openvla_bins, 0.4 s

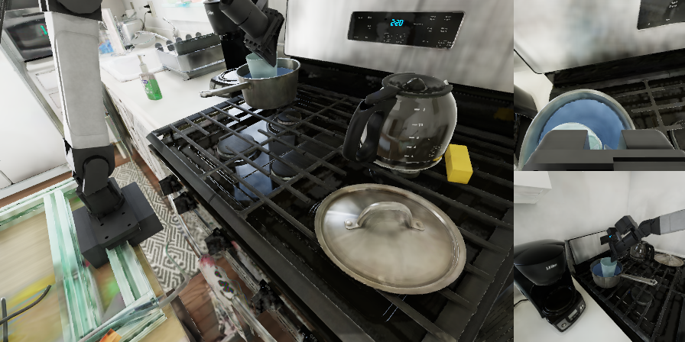R 40 -297 683, 65 19 73, 54 57 -63, 7. Camera 352, -12 -78 -62

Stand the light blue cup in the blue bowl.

133 125 131 128 128 128 0
